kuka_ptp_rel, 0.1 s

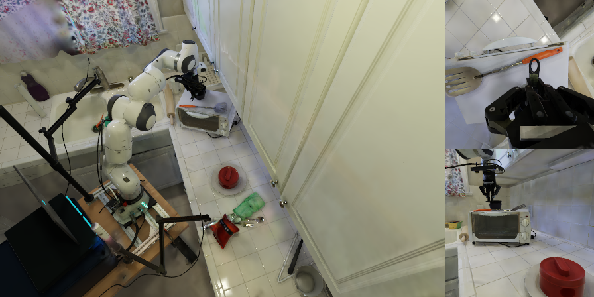R joints 0 19 18 -82 -7 97 -3, 627 160 270, -5 -3 -100, -38 93 -1, 18. Camera -72 -787 1290, 42 42 -81, 70 -71 0

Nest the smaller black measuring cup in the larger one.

PTP_REL {A1 -0.03, A2 0.00, A3 -0.03, A4 -0.37, A5 0.00, A6 0.34, A7 -0.01}
GRIP(0.3)
